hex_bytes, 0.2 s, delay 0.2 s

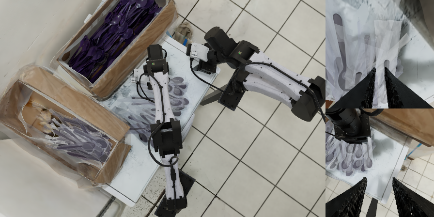R 132 1004 234, -54 84 2, 15 8 99, 56. L -35 1112 172, -10 99 -5, 4 5 100, 22. Camera 1138, 0 100 5, 100 0 0

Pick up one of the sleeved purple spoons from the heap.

80080080080080080067F8067FA7FC80480480DC7A
